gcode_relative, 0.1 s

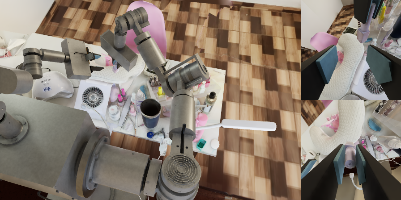R 466 -47 269, 18 23 -96, -41 -87 -29, 16. L 452 38 262, 55 -51 -67, -83 -46 -33, 49. Camera -119 -345 1049, 49 13 -86, 25 -97 0

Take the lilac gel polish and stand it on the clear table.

T1 G91 G1 X2.5 Y7.2 Z-1.4 A1.5 B1.3 C-6.5 S1.0
T2 G91 G1 X0.0 Y0.0 Z0.0 A0.0 B0.0 C0.0 S46.6
